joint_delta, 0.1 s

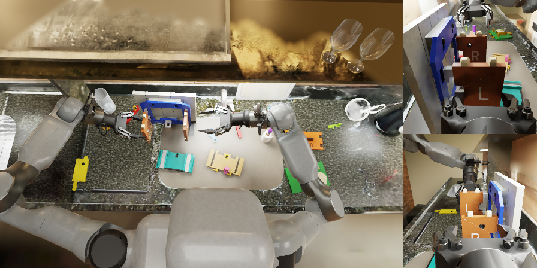R joints -33 45 5 96 37 -20 -69, 455 -12 216, 1 97 -26, 100 -1 1, 76. L joints 150 20 -101 -83 -59 -11 69, 441 219 160, -2 -87 -50, -100 3 0, 68. Camera 50 -5 1217, 33 -1 -94, 1 -100 1

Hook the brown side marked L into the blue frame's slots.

R500500500500500500500499 L502504500508498497503487
